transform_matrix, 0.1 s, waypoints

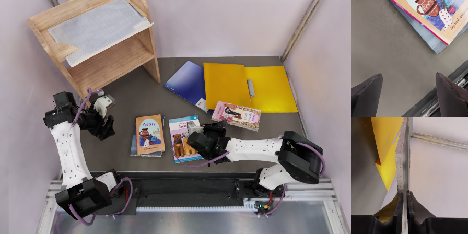R 256 -161 141, 93 -23 -30, 30 -2 95, 5. L 207 315 210, 45 -44 -77, -69 -72 1, 62. Camera -166 12 954, 48 4 -87, 0 -100 -4
right matrix: 0.228 0.301 0.926 0.256 0.972 -0.022 -0.232 -0.161 -0.050 0.953 -0.298 0.141; gripper: 0.005
left matrix: 0.566 -0.690 0.452 0.207 -0.529 -0.724 -0.443 0.315 0.632 0.011 -0.775 0.210; gripper: 0.062

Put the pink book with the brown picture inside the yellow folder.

right matrix: 0.319 0.268 0.909 0.315 0.948 -0.076 -0.310 -0.183 -0.014 0.960 -0.279 0.157; gripper: 0.000
left matrix: 0.555 -0.696 0.456 0.206 -0.534 -0.718 -0.446 0.315 0.638 0.005 -0.770 0.210; gripper: 0.061
